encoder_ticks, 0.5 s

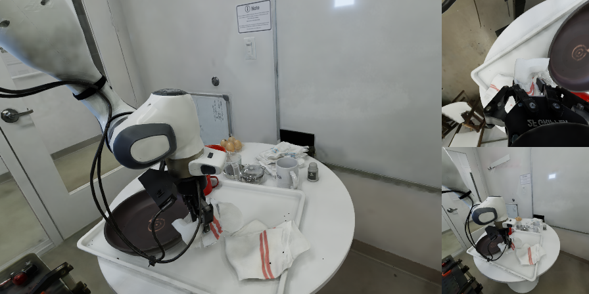R joints -9 19 -8 -140 8 159 -2, 459 -149 143, 0 1 -100, 37 93 0, 51. Camera 133 -518 589, 70 56 -44, 57 -81 -14
1942,2264,1959,456,2137,3856,2030,51

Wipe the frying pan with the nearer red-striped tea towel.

2038,2247,1968,421,2130,3878,2139,13
